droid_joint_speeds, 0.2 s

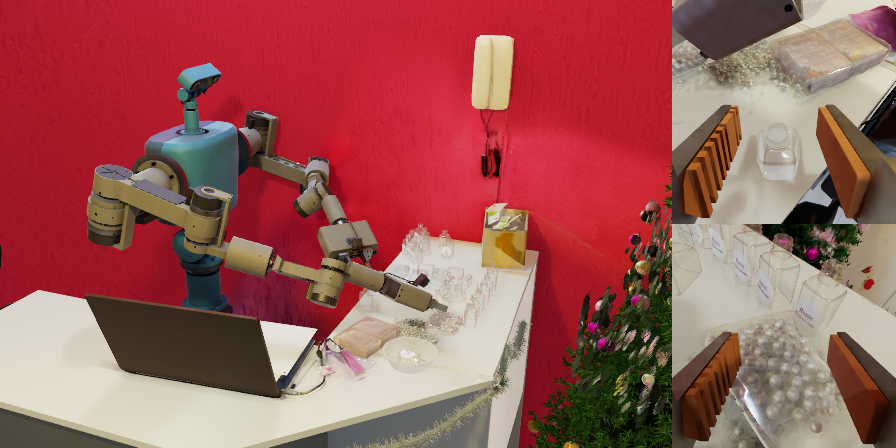R joints -15 88 -15 141 24 -74, 733 -150 53, 72 52 -46, 65 -74 17, 40. L joints 11 98 -62 -42 34 -44, 531 -113 90, 59 -64 -49, -74 -67 -1, 34. Camera 1028 -1679 821, -32 88 -34, 94 34 0

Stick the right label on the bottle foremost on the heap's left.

[0.00, 0.00, 0.00, 0.00, 0.00, 0.00, 0.43, -0.12, 0.05, 0.12, -0.31, 0.28, 0.09, 0.50]
